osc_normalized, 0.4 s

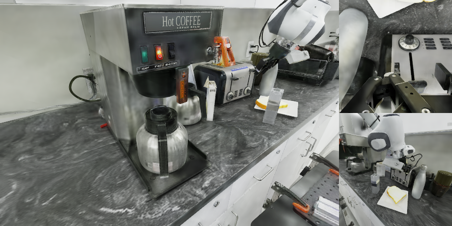R 566 -214 165, 50 -1 -87, 1 100 0, 55. Camera 57 638 418, 76 -44 -48, -52 -85 -3

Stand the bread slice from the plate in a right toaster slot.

[-0.041, -0.035, -0.242, 0.007, 0.178, -0.036, -0.26]
